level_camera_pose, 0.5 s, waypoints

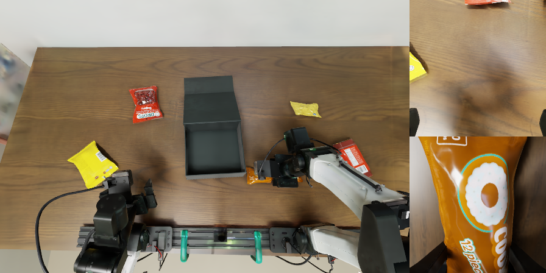R 223 773 132, -21 98 0, 0 0 100, 43. L -219 666 86, -6 66 75, 99 -4 12, 92. Camera 792, -1 94 33, 100 2 0
R556693283479598500500500600043 L445666272494566575599496512092

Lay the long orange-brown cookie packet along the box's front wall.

R556674284479598502500498600038
